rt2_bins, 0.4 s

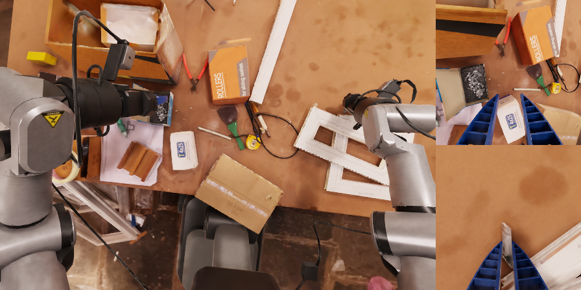R 525 -407 12, 31 -25 -92, -62 -79 0, 14. L 453 242 219, 28 -37 -89, -9 -93 36, 33. Camera 356 73 728, -3 0 -100, 8 -100 0

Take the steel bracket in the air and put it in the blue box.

0 130 139 165 128 126 143 255 128 42 141 85 152 107 175
